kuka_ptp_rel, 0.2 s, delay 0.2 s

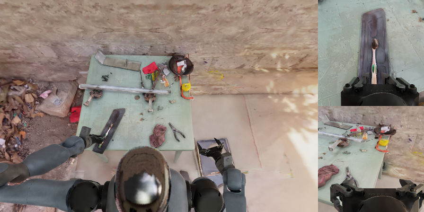R joints -116 72 70 136 25 -29 -31, 305 -328 189, 79 22 -57, 27 -96 1, 103. L joints 144 6 -70 -114 -87 18 -10, 376 316 41, 42 -25 -87, -36 -93 10, 29. Camera -24 -28 1287, 45 -2 -89, -1 -100 2

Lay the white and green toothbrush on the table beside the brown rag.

L: PTP_REL {A1 -0.03, A2 -0.02, A3 -0.03, A4 0.03, A5 0.04, A6 0.06, A7 -0.05}
L: GRIP(30.3)
